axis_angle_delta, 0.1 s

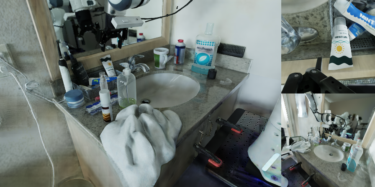R 709 51 174, 29 1 -96, 9 99 4, 88. Camera 60 535 392, 60 -62 -50, -73 -68 -2

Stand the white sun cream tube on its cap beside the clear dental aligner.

position: 0.9 0.0 -0.8; rotation: -0.14 -0.04 -0.99 0.6
